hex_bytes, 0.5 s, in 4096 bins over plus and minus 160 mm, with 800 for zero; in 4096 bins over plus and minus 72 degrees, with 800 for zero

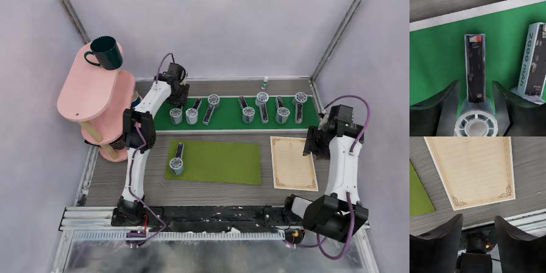R 393 781 363, 9 94 32, 96 0 -30, 43. L -143 886 692, 9 89 44, 98 0 -19, 43. Camera 966, -2 87 49, 100 2 0

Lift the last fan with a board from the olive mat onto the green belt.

80080080080080080081366298C3C181584379E5DA
